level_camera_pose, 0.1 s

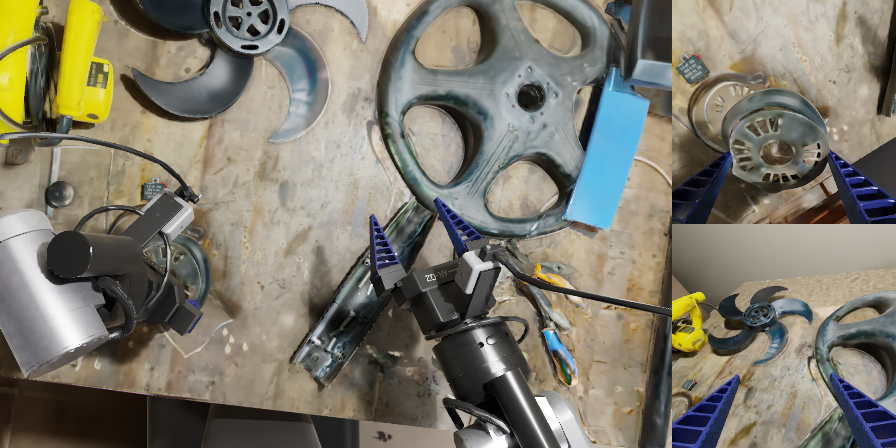R 200 696 35, -31 35 88, 94 24 24, 93. L -100 760 -50, 26 97 -1, 79 -21 -58, 94. Camera 861, 16 99 3, 99 -16 0
R550674259469535588594524524093 L475690237526597499579479442094

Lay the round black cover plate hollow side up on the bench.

R546671258459537583589538527085 L477687240539592497576465446053
